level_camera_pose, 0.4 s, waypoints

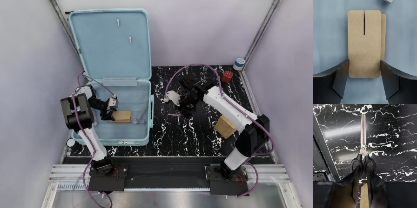R 117 767 438, -38 93 5, 17 1 99, 13. L -294 908 528, 70 71 0, 0 1 -100, 62. Camera 958, -3 83 55, 100 4 0
R529692360462593505517501599013 L427727382570571500500501400062

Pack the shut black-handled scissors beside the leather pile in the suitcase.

R525689360455589506515501599000 L427727380571571498498499400021
